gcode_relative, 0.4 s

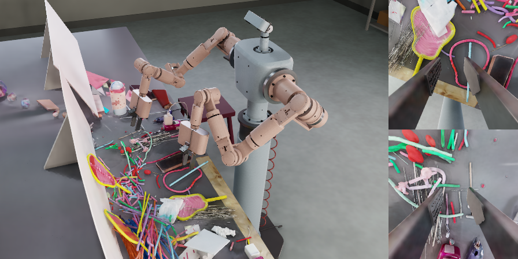R 564 -294 83, 29 4 -95, 27 -96 4, 40. L 427 180 145, 20 9 -98, 41 -91 0, 38. Camera 870 1475 1268, -28 -78 -56, -94 34 0

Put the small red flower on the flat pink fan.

T1 G91 G1 X-18.6 Y-54.8 Z-16.1 A1.1 B4.2 C2.9 S40.3
T2 G91 G1 X0.0 Y0.0 Z0.0 A0.0 B0.0 C0.0 S38.1
